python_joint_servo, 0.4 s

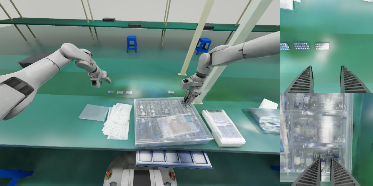R joints 64 -45 -147 -85 37 -15 53, 536 -339 98, 0 0 -100, 100 7 0, 24. L joints -4 49 48 -80 79 -60 -43, 701 306 139, 53 0 -85, 0 100 0, 71. Base. Camera 52 25 651, 72 -1 -70, 0 -100 2
right.servo_j([1.114, -0.777, -2.572, -1.475, 0.640, -0.264, 0.917])
right.gripper.move(0.024)
left.servo_j([-0.070, 0.862, 0.834, -1.400, 1.379, -1.041, -0.748])
left.gripper.move(0.071)
base.move(0.000, 0.000, 0.000)

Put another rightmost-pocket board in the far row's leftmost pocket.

right.servo_j([1.086, -0.771, -2.569, -1.446, 0.632, -0.236, 0.910])
right.gripper.move(0.023)
